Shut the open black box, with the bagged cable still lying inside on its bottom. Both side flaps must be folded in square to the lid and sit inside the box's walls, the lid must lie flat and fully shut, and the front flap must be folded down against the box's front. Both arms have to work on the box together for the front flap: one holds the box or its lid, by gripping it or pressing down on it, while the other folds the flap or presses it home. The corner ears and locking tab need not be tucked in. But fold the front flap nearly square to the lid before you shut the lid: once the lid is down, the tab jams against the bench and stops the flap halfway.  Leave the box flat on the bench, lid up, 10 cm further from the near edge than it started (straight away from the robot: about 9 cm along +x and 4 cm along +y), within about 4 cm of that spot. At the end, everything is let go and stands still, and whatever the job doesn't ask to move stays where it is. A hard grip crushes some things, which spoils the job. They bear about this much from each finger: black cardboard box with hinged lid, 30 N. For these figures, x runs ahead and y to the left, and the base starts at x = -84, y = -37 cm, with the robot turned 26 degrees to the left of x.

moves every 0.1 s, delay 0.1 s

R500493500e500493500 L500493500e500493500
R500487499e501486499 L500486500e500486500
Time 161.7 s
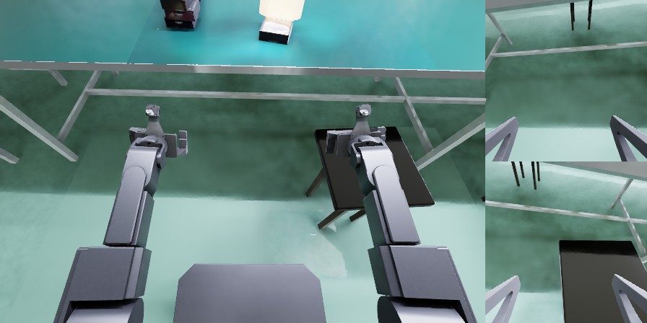C560 R581632349512553584599484497099e584608231 L445632348494554584599511500099e437609231

R500480499e501479499 L500480499e500480500
R500474499e500473499 L500473500e500473500
R500469500e500469500 L500469500e500469500
R499465500e500465500 L500465500e500465500
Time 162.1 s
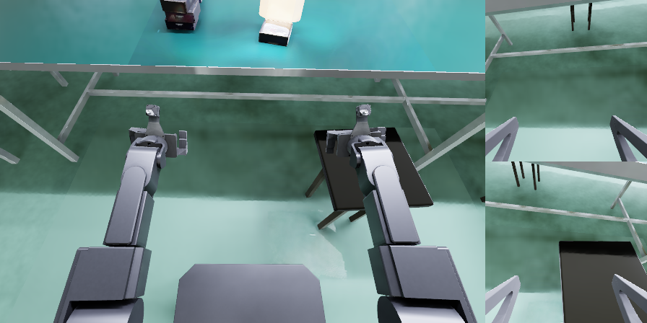C560 R581631349512554584599484497099e584608231 L445631348494554584599511500099e437609231

R499462500e500461499 L500462500e500461500
R500457500e500457499 L500458501e500457500
R501456501e500453499 L500457501e500453500
R501457501e499450499 L499457501e501449500
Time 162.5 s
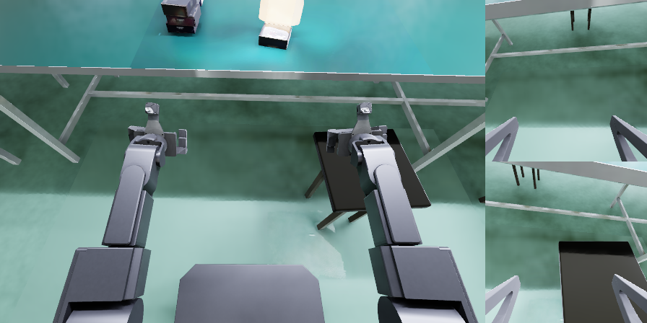C560 R579627350512555583599483497099e582606233 L443627349494555583599511500099e436606232

R500457501e498446499 L500456502e502446500
R499456501e496442499 L500456502e503442500
R500455502e495439499 L500456503e504438499
R501455502e494435499 L499455503e505435499
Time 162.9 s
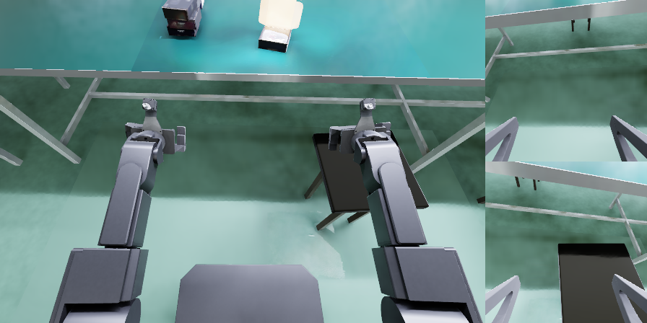C560 R578624348512555583599483497099e583606232 L442624347493555583599511501099e434606231

R500462503e493439499 L499462504e506438499
R500468503e492442499 L500468504e507441499
R500474503e491445499 L500474503e508445499
R500477502e491448499 L500477503e508448499
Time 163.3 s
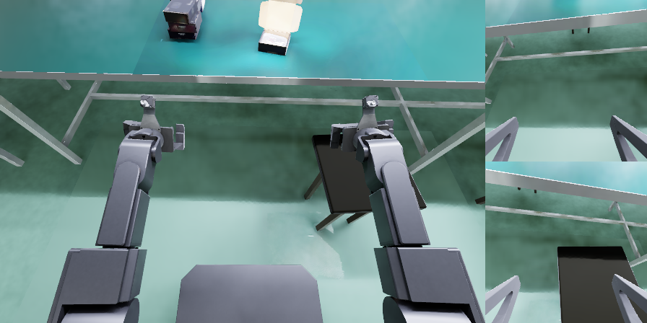C560 R582623346513554583598483496099e585607229 L445623347495554584599511499099e435607231

R500481501e492451499 L500480502e507451499
R499482500e492454499 L499480501e507453499
R499482501e492457499 L500480502e507456499
R499483500e492460499 L500481501e507459499
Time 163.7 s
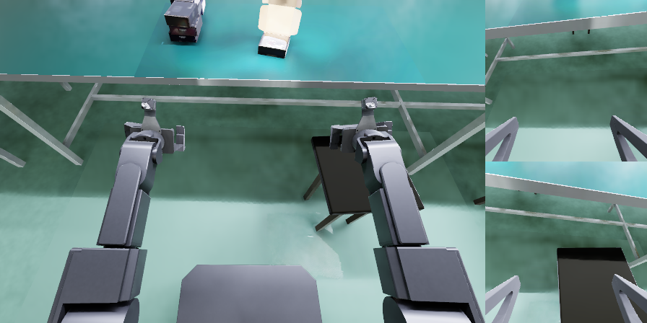C561 R579619347512553584599483496099e584601230 L442619347494554584599511500099e434601230

R498484500e493463499 L501482501e507462499
R499483500e495465499 L501481501e506465499
R501483500e496468499 L500482500e505468499
R500483499e496471499 L499482500e504471499
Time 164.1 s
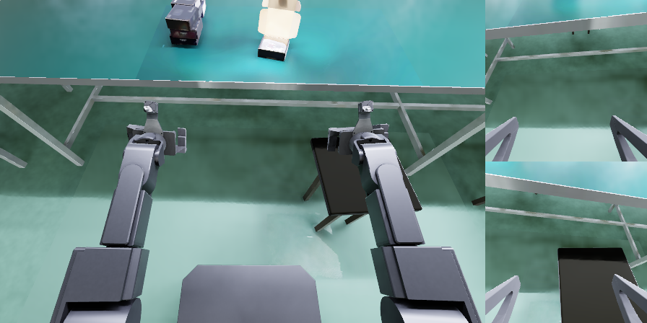C560 R575624350513554584599483496099e578603232 L439624351495554584599511499099e430604234

R500483499e496474499 L500483500e503473499
R500483499e498476499 L500484500e502476499
R501484499e499479499 L500483500e501479499
R501485500e500482499 L500483500e501482499
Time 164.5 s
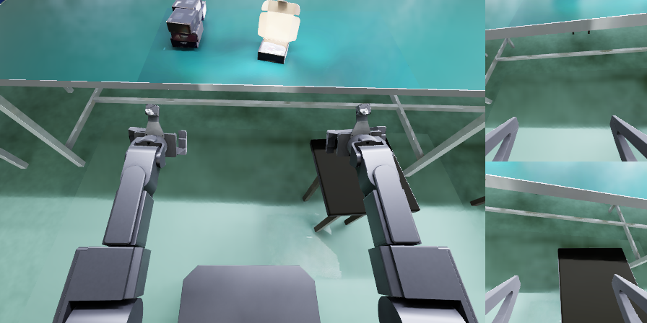C561 R579628349512554584599483497099e582606231 L442629348494554584599511500099e435606231

R501487500e500485499 L500486500e501485499
R501491499e500488499 L500489500e501488499
R501493499 L500492500
R501496499 L501495500
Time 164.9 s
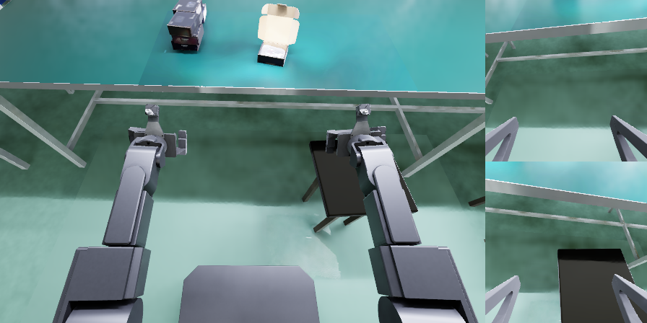C560 R578629352512554583599483496099e581606234 L442629352494555584599511500099e434607234

R501498500 L501497500
R500499500
R500499500
R495490498501495501490 L504490499501505499491
R491482496501491502490 L508482497502509499491
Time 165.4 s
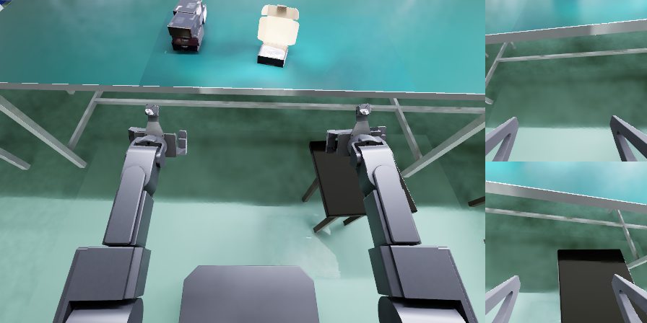C560 R577629352511554584599484498097e581606234 L443629352496555583599510498097e433607234

R488468494503487503479 L507468495504513500479
R486460492504484502484 L507464491503516500484
R484458490504482502476 L508462490503517500476
R482458491504482503485 L511463490503517499485
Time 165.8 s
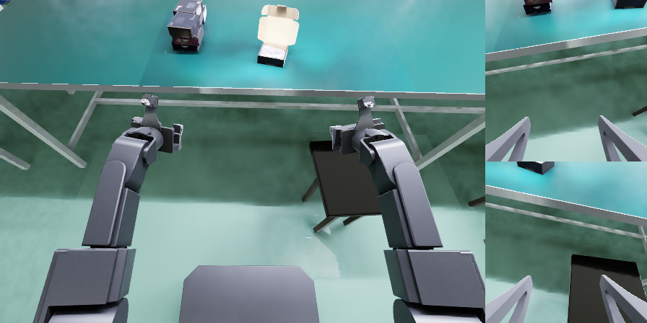C560 R571619350490553584598489518069e587604233 L448618350515552584598506479069e427605234

R484459491503483502476 L510463491503517499477
R482458492503482503484 L510462492503517499485
R483455494503482503476 L510459496503516500476
R483452497504482503485 L511457497504517499484
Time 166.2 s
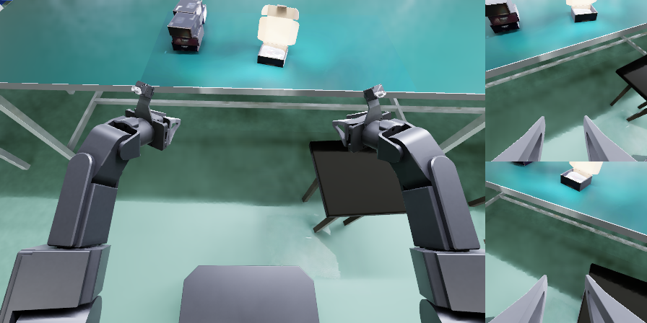C560 R563607345466552578590496542037e596600234 L455605346538551577589502455037e418601236

R481451498504482503477 L512459496504518499477
R480456496502482503485 L511464494502517500485
R483462496502485502482 L511469495501514500483
R488468497502488501490 L509474497502512500491
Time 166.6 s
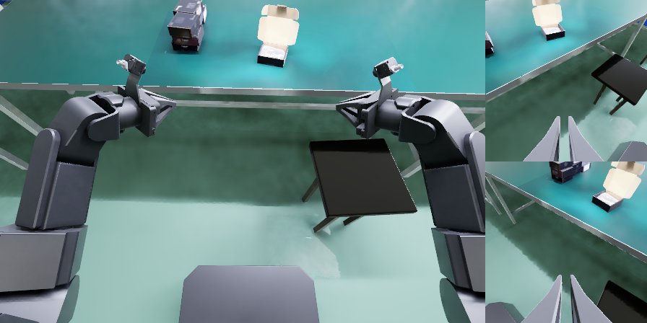C560 R555592343444548568577501563005e603595240 L460590343558547567576499435005e410595242

R492480498502493501500 L505486498501507500500
R497490501502498499500 L499497500
R498495499 L500502498
R498495499 L500502498
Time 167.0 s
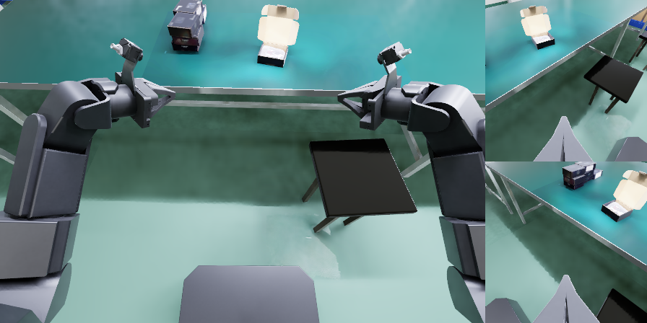C560 R553586342438547564572501569000e606593244 L462585343563545563570500429000e407593246

R498495499 L500502498
R498495499 L499502499
R499495499
R500496500
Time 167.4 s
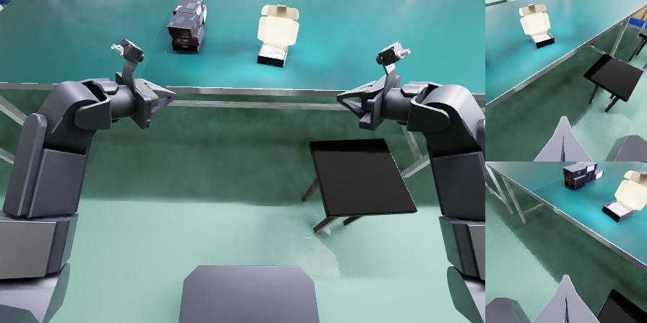C560 R552586342438547563572501570000e606593244 L462585343563546562570500429000e407592246

R500497501
R500497501
R500498501
R500498500
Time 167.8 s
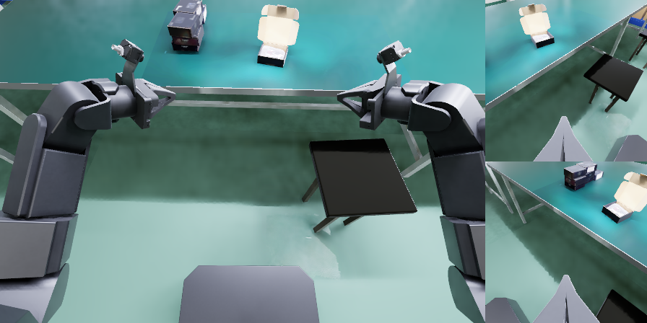C560 R552586342438547563572500570000e606592245 L462585343563546562570501429000e407592246

hold
B505500500
B510499500
B515499500
B518499500
B520498500
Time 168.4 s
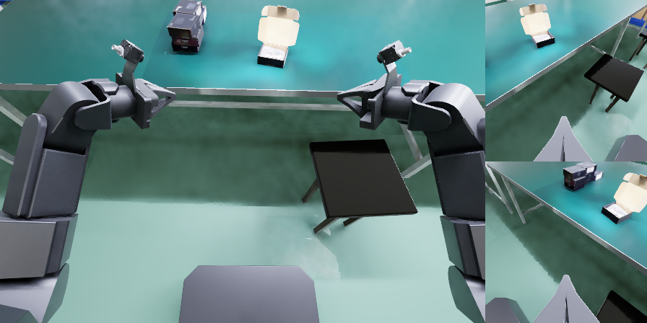C560 R556588344438546563572500570000e610595247 L465588345563546562570500429000e410595248

B520498500
B520498500
B520498500
B520498500
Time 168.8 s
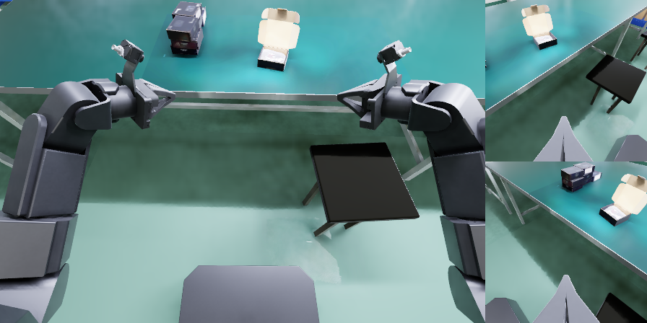C560 R552586341438546563572500570000e606593243 L462586341563546562570500429000e406593244

B520497500
B520497500
B520497500
B521497500
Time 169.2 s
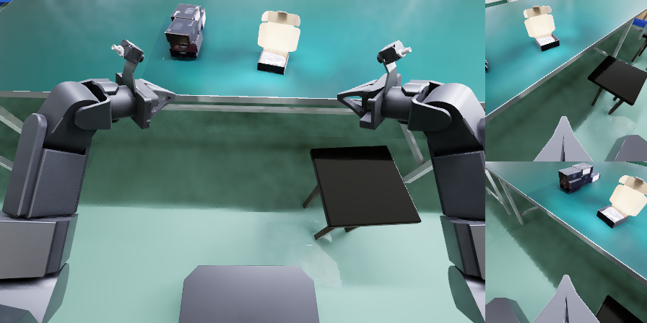C560 R552585341438546563571500570000e607592244 L462585342563546562570500429000e407592245

B521497500
B521497500
B520497500
B520497500
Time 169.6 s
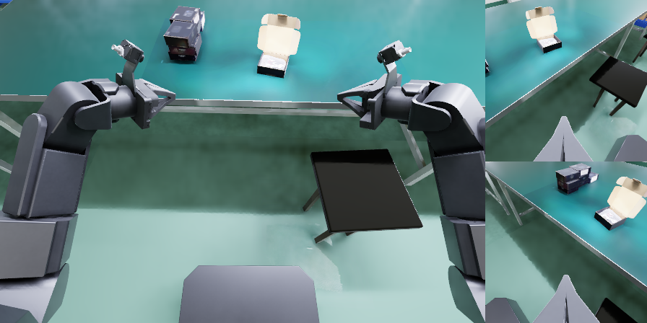C560 R552585340438546564572500570000e606592242 L462585340563546562570500429000e406592244

B520498500
B520498500
B520498500
B520497500
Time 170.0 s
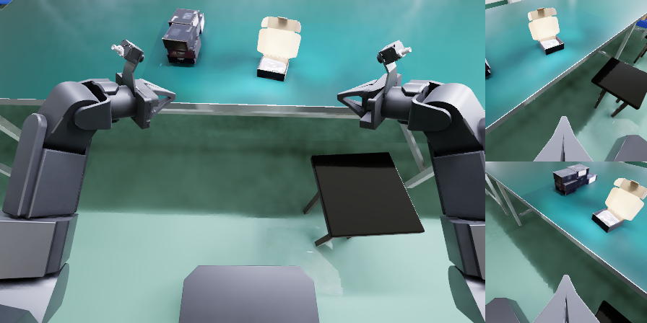C560 R553584340438546563572500570000e607591242 L463584340563546562570500429000e407591244

B520497500
B520497500
B520497500
B520497500
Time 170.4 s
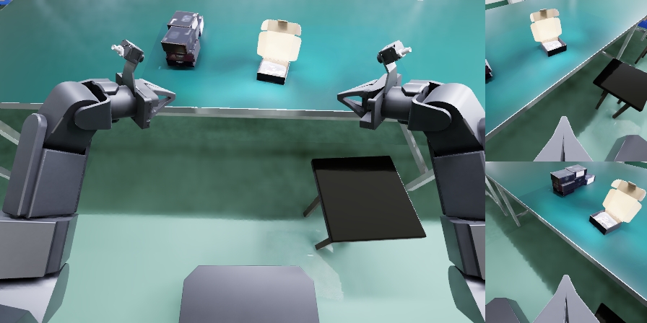C560 R552587343437546563571500571000e608594246 L462586342562546563571500430000e408593245

B520497500
B520497500
B520498500
B521498500
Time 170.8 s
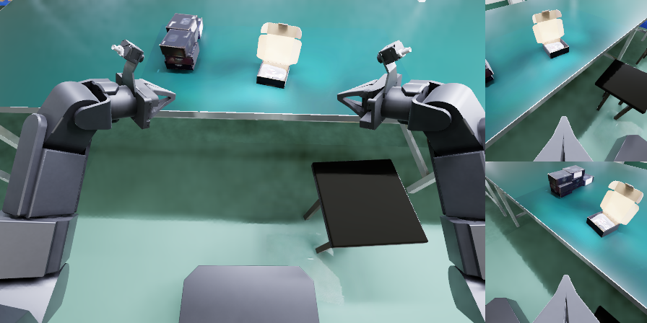C560 R554585340438546563571500570000e608592243 L464585340563546563570500429000e408592243

B521498500
B521497500
B520497500
B520497500
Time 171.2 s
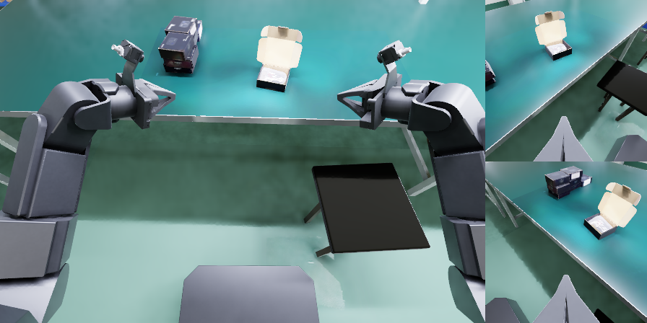C561 R554589344438546563572500570000e608596246 L464589344563546562570500429000e408596248

B520497500
B520497500
B520497500
B520497500
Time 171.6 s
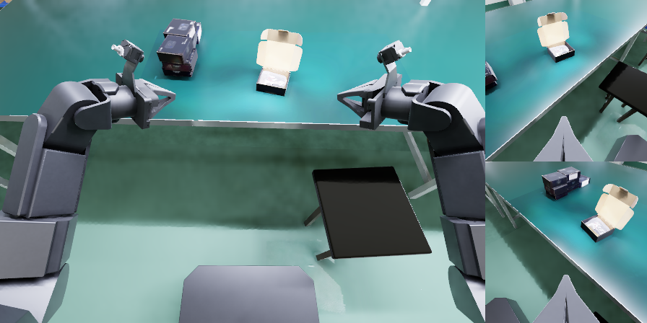C559 R553585342438546563571500570000e607592244 L463585342563546562570500429000e407592245

B520497500
B520498500
B520498500
B520498500
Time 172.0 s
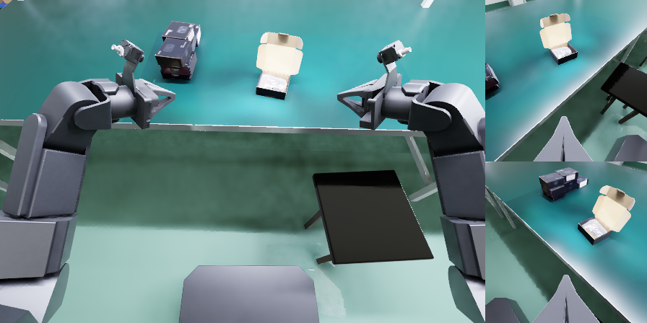C560 R553586342438546563572500570000e608593244 L463586342563546562570500429000e408593246

B520497500
B520497500
B521497500
B521497500
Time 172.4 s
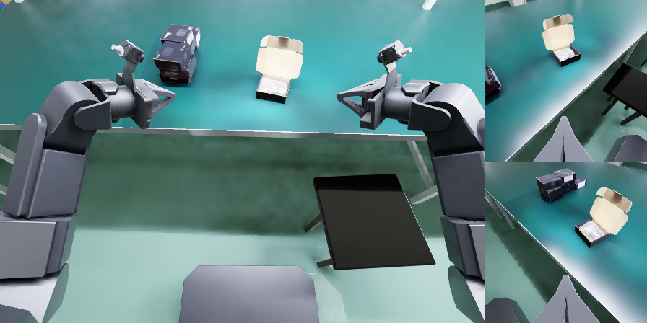C561 R551586339438546563571500570000e606593241 L461586339563546563571500429000e406593241

B521497500
B520497500
B520497500
B520498500
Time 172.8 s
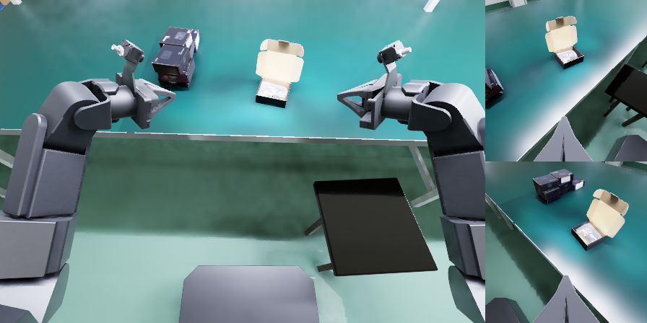C560 R553585342438546563571500570000e607592244 L463585342563546562570500429000e407592245

B520498500
B520498500
B520497500
B520497500
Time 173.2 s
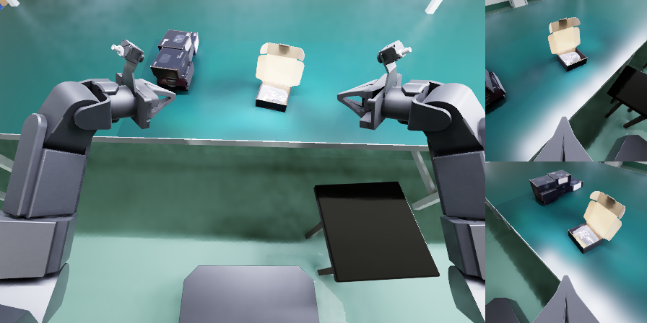C560 R552586339439546564572500569000e605593241 L462586340564546562569500428000e406593244

B520497500
B520497500
B520497500
B520497500
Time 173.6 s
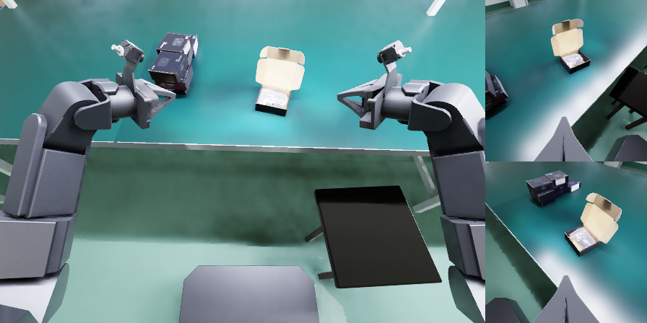C560 R553587340439546564572500569000e607594242 L463587342563546562570500428000e407594245

B520497500
B520497500
B521498500
B521498500
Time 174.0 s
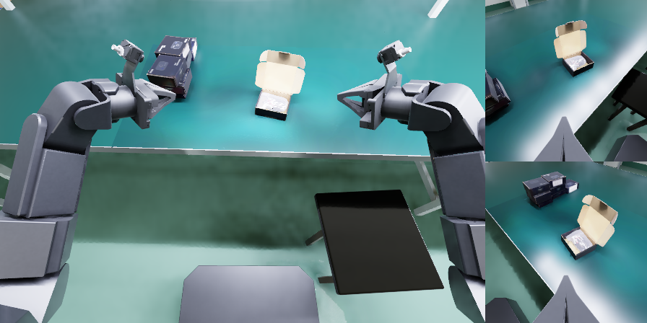C560 R556588345438546564572500570000e610595247 L466587345563546562570500429000e410594249

B521498500
B520497500
B520497500
B520497500
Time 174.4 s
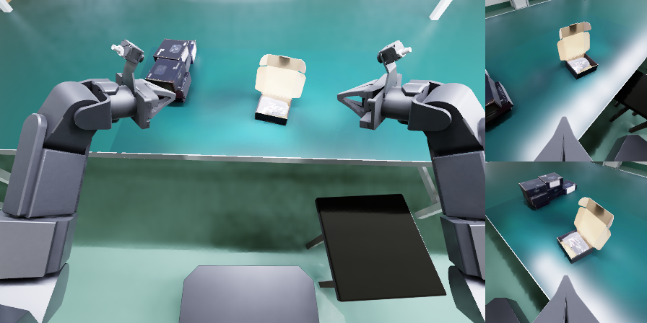C560 R554585338438546563572500570000e608592240 L464585338563546562570500429000e408592241

B520497500
B520497500
B520497500
B520497500
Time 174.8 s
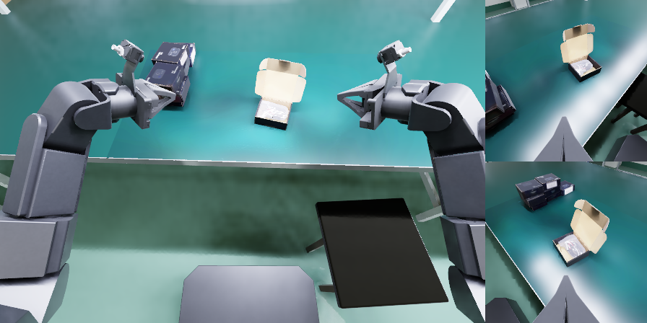C560 R550583345438546563571500570000e605590248 L460583345563546563571500429000e405590248

B520498500
B520498500
B520498500
B520497500
